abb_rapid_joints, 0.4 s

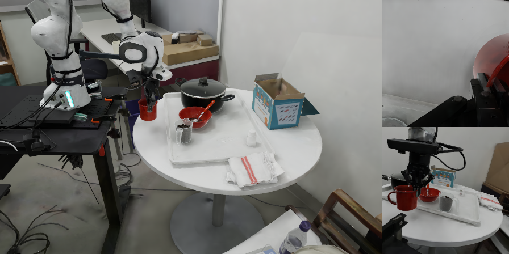R joints -11 12 3 -157 -16 163 -12, 356 -34 122, -11 -4 -99, -35 93 0, 5. Camera 570 -1215 767, -2 85 -53, 100 3 1
MoveAbsJ [-10.9,12.3,3.3,-157.1,-16.3,163.3,-11.9], vmax, fine, tool0;
g_MoveTo 4.6;

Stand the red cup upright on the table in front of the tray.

MoveAbsJ [-7.2,21.4,-1.6,-154.6,-21.6,172.3,-8.0], vmax, fine, tool0;
g_MoveTo 0.2;
